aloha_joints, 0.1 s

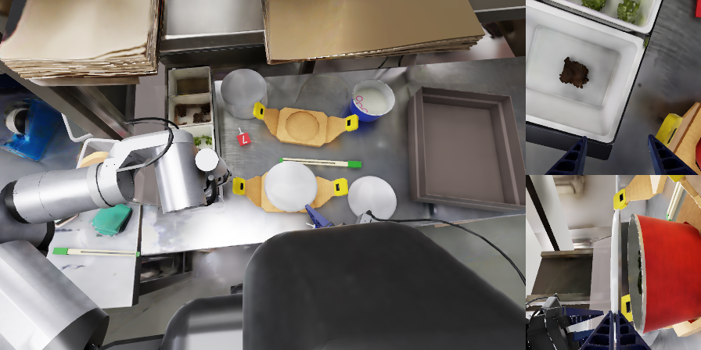R joints 28 -50 41 -122 -36 -33 -23, 246 -104 138, 87 49 -1, -2 1 -100, 4. L joints -81 68 -65 -129 78 85 -14, 332 146 171, 24 0 -97, 34 -94 9, 52. Camera 136 33 819, 30 -3 -95, -11 -99 0
[-1.409, 1.183, -1.138, -2.256, 1.367, 1.477, -0.241, 0.50, 0.492, -0.868, 0.714, -2.125, -0.622, -0.573, -0.408, 0.04]

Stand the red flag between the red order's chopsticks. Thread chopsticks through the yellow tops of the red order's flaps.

[-1.406, 1.183, -1.136, -2.257, 1.366, 1.479, -0.239, 0.51, 0.488, -0.864, 0.715, -2.124, -0.621, -0.573, -0.410, 0.00]
